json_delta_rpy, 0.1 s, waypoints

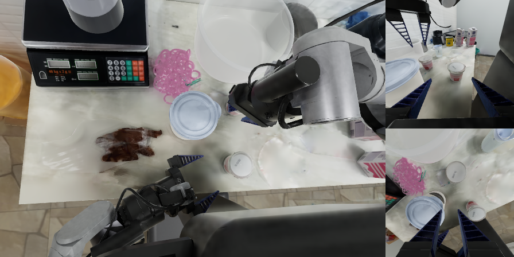R 275 -23 186, 12 -1 -99, -55 -83 -6, 41. L 118 49 126, 37 -91 -19, -93 -38 0, 103. Camera 149 199 700, 17 -19 -97, -4 -98 18

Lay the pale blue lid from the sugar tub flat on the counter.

{"right": {"position": {"x": -19.1, "y": 36.5, "z": -10.1}, "rotation": {"roll": 0.2, "pitch": 5.0, "yaw": -4.5}, "grip": 0.37}, "left": {"position": {"x": 3.5, "y": -33.3, "z": -22.5}, "rotation": {"roll": 0.0, "pitch": -0.2, "yaw": -0.9}}}
